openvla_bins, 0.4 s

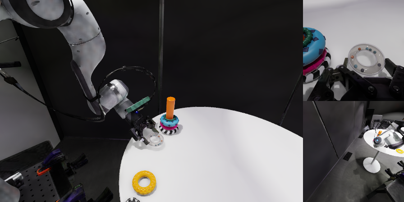R 9 180 710, 69 71 -16, -56 38 -74, 83. Camera 528, -1 -88 -48

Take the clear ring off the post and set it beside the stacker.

128 134 131 127 128 128 180
